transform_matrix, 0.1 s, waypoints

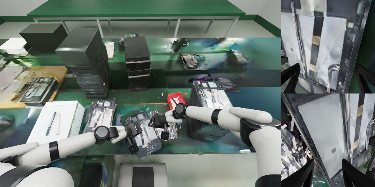R 359 -54 54, -4 59 -81, -6 80 59, 42. L 308 51 59, 19 -43 -88, -36 81 -47, 87. Camera 115 15 751, 58 0 -81, 0 -100 -1
right matrix: -0.997 -0.064 -0.044 0.359 -0.078 0.804 0.590 -0.054 -0.002 0.591 -0.806 0.054; gripper: 0.042
left matrix: -0.915 -0.356 0.192 0.308 -0.404 0.806 -0.433 0.051 0.000 -0.473 -0.881 0.059; gripper: 0.087

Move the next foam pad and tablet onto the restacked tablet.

right matrix: -0.997 -0.059 -0.040 0.360 -0.071 0.813 0.578 -0.056 -0.002 0.580 -0.815 0.051
left matrix: -0.916 -0.348 0.199 0.310 -0.400 0.803 -0.441 0.048 -0.006 -0.484 -0.875 0.060; gripper: 0.086
